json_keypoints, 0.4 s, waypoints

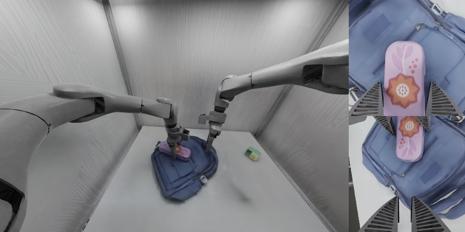R 433 -176 178, -29 17 -94, 90 -28 -33, 25. L 475 8 103, 4 -12 -99, -93 35 -8, 97. Base. Camera 45 26 675, 83 0 -55, -1 -100 0
{"right": {"points": [467.5, -197.2, 291.0, 412.2, -169.9, 185.5, 453.1, -182.7, 170.6]}, "left": {"points": [470.4, 22.5, 222.3, 419.8, 28.3, 98.8, 529.6, -12.7, 107.8]}, "base": [0.0, 0.0, 0.000]}

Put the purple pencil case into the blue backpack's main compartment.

{"right": {"points": [467.5, -197.2, 290.7, 411.2, -169.5, 185.7, 453.8, -182.9, 170.0]}, "left": {"points": [488.5, 24.6, 223.6, 424.7, 30.8, 105.9, 536.1, -11.2, 103.6]}, "base": [0.0, 0.1, 0.000]}
